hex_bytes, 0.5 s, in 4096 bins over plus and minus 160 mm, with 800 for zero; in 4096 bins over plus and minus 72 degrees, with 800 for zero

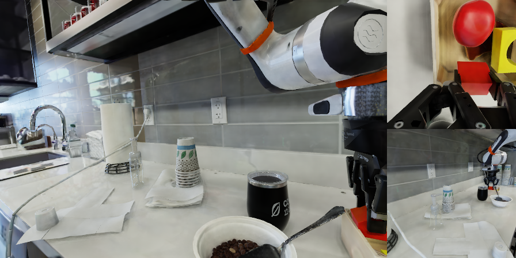R 280 193 299, -1 100 -1, -38 -1 -93, 34. Camera 268, -1 9 100, 100 6 0

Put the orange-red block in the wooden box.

80280489C800800800FFF
